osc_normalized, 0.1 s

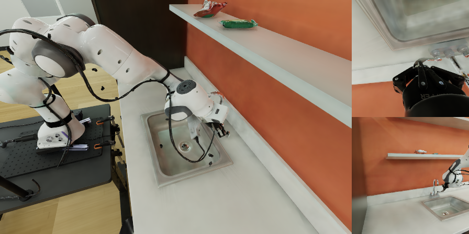R 745 -319 205, 56 -9 -82, 20 98 2, 0. Camera 383 -715 778, 21 69 -69, 95 -31 -1

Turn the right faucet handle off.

[0.014, -0.009, 0.000, 0.000, 0.000, 0.000, 1.00]
